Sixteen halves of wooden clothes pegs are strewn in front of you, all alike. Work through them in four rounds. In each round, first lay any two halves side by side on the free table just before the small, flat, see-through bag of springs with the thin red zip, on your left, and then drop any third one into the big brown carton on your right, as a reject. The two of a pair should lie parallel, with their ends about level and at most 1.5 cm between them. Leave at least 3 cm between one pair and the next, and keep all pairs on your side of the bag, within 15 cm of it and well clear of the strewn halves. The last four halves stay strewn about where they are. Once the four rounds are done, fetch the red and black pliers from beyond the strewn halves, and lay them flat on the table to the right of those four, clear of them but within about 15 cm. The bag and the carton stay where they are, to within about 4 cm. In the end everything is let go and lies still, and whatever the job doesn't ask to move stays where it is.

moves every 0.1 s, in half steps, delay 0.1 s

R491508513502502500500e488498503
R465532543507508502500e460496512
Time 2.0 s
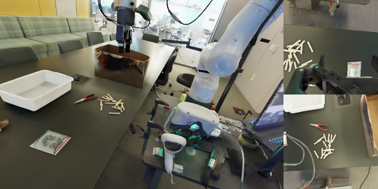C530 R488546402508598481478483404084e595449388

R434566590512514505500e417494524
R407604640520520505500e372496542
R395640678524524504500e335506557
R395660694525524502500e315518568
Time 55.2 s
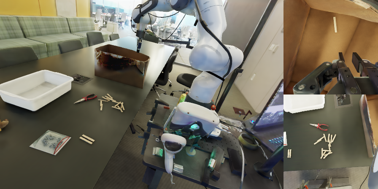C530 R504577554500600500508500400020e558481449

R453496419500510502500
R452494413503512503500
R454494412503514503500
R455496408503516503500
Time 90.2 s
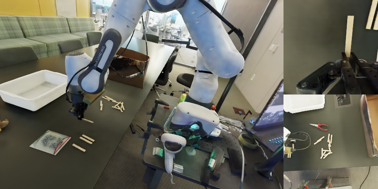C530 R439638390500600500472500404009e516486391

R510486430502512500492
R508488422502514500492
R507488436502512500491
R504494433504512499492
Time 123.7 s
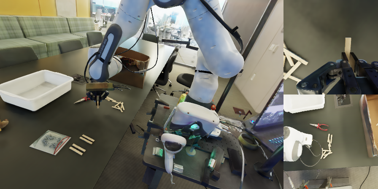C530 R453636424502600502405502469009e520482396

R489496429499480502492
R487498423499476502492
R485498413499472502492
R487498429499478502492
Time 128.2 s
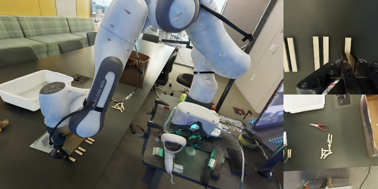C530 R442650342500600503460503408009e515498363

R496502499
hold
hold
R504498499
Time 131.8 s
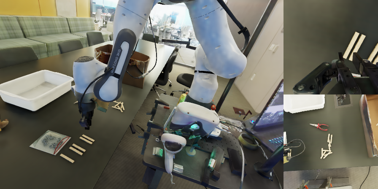C530 R454636377500600501500501400022e522479385

R529488577500468502500
R523488562499474502500
R522488567499474502500
R523488570499470502500
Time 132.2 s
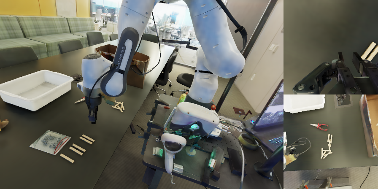C530 R458636387500600501513501401022e523477391

R526488580499466502500
R520488563500474502500
R521488567500474502500
R521488569500470502500
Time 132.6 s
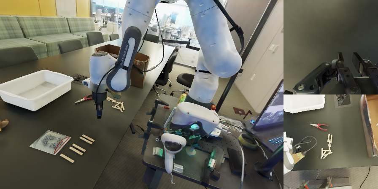C530 R462636398500600501526501403022e524476398

R525488578499466502500
R520488563499474502500
R519488569499472502500
R520488571500470502500
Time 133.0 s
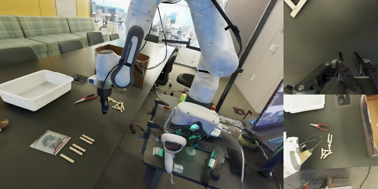C530 R466636409500600501539501408022e527475405

R523490579500466502500
R516490564501474504500
R519490568499474504500
R519492569499472504500
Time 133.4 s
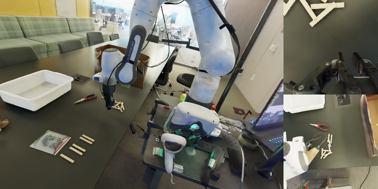C530 R470636420500600501551500414022e529475412

R522492581499468502500
R516492566500474502500
R517496570500474502500
R518500572500470502500
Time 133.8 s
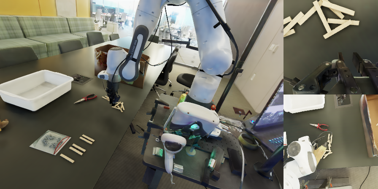C530 R475636431500600500562500421022e532475419

R518502574500468502500
R510502559500476502500
R507508554500476502500
R503514547500474502500
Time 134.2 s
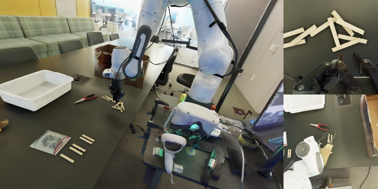C530 R479636440500600500571500430022e536475425

R500516543499472502500
R494516536499478502500
R491522531499476502500
R488524526500476502500
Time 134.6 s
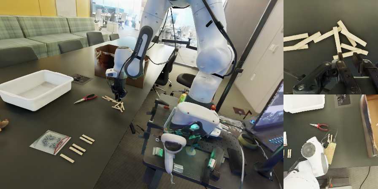C530 R482637445500600500579500439022e538476429

R485526522500476502500
R484524518500480502500
R481524517500480502500
R483526514500480502500
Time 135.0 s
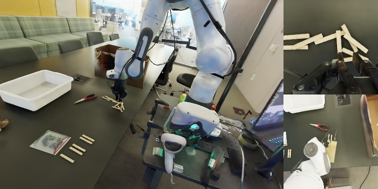C530 R482639447500600499585500447022e538478431

R482522513501484504500
R482522513501490504500
R482520513501494504500
R483516514
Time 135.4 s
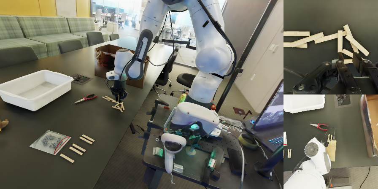C530 R482641447500600499588499453022e537479432

R483514516
R483510516
R483510516
R485508516
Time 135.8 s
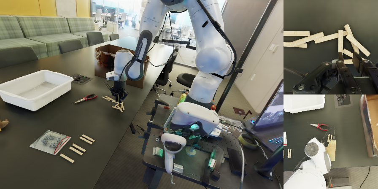C530 R482642446500600499589499453022e537480433

R485510516
R487510514
R492508508
R495504503
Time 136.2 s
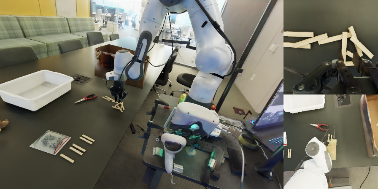C530 R481642448499600500589501455022e536481434

hold
R497498497
R499496496
R499496496
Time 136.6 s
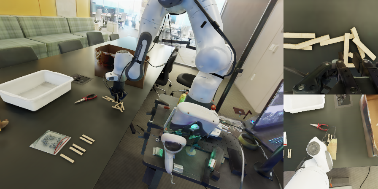C530 R480643449499600500589501455022e536482435

R501496496
R501496496
R501496498
R501496498
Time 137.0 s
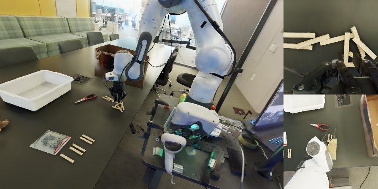C530 R480643448499600500589501454022e536482435

R502496500
R502498500
R504498499
R504498499
R504498499
R504498499
R504498499
R504498499
R502506501
R502514501
R500516502
R500522502
R499528502
R499532502
R495534503
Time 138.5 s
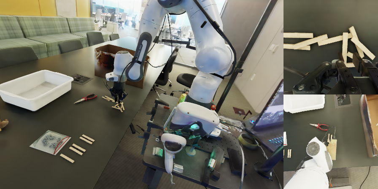C530 R481644448499600500589500454022e536483434

R493534504
R491530506
R489528507
R488526509
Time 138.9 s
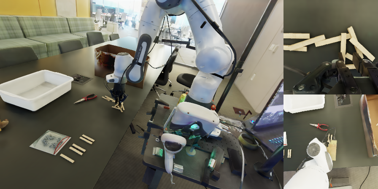C530 R482646447500600499589500454022e535484435

R488524509
R488522509
R488520509
R487520507
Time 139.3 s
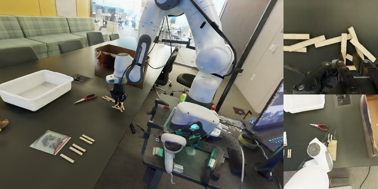C530 R482647448500600499589500454022e534485435

R487518507
R491518506
R493514504
R497508503
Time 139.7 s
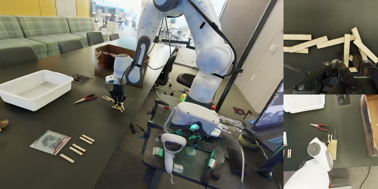C530 R481649448499600500589501454022e533486435

hold
hold
R500496500
R502496500
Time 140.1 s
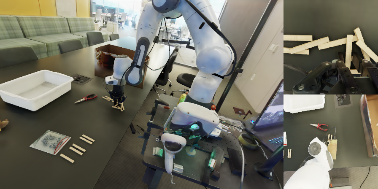C530 R480650449499600500589501454022e532488436

R502496500
R502496500
R502496500
R502496500
R502496500
R502496500
R502496500
R502496500
R502496500
R502496500
R502496500
R504496499
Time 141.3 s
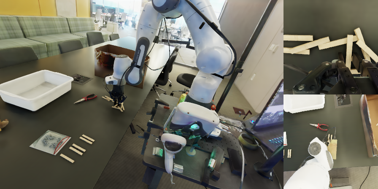C530 R480650449499600500589501454022e532488435

R503498497
R503498497
R503498497
hold
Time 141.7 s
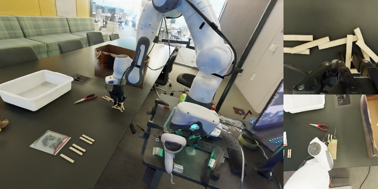C530 R480650449499600500589501454022e532487435

hold
hold
hold
hold
R500502500500500500479
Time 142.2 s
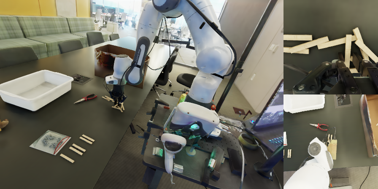C530 R480649448499600500589501454022e532487435

R500502500500500500479
R500502500500500500482
R500502500500500500491
R500494500500500500492
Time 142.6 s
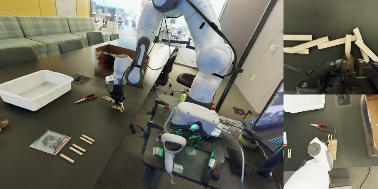C530 R480649448499600500589501454009e532487435

R500484500500500500492
R500470500
R500456500
R502450500
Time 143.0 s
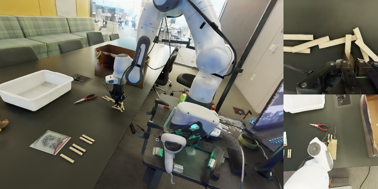C530 R480648449498600500589502454009e533486435

R506450499
R508456500
R510462498
R510476498
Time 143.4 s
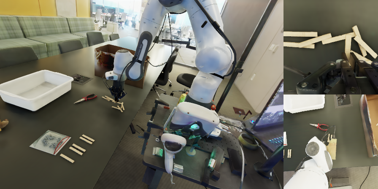C530 R479641449497600501589503454009e536481434

R510486498
R508492498
R506496499
R504498499
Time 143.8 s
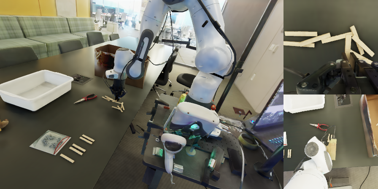C530 R480639449497600501589503454009e538479433

hold
hold
hold
hold
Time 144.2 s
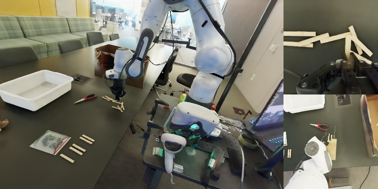C530 R480639449499600500589501454009e539479434

hold
hold
R496492491500512500492
R493482481500524500492
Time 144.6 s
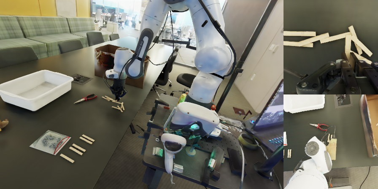C530 R480639448499600500589501454009e539479433

R483480455500534500492
R477480430500538500492
R476484426502532500492
R474488418502532500492
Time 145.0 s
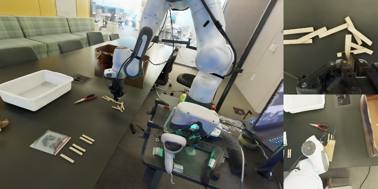C530 R478637443498600499582501443009e538477430

R474492418502532500492
R471494416504534499492
R479496441504526499492
R477496440504528499492
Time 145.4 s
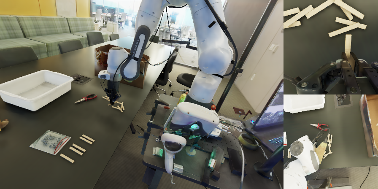C530 R473636430499600498573500432009e534476423

R477498438504530499492
R474498428504534499492
R478498446504526501492
R475498440504528501492
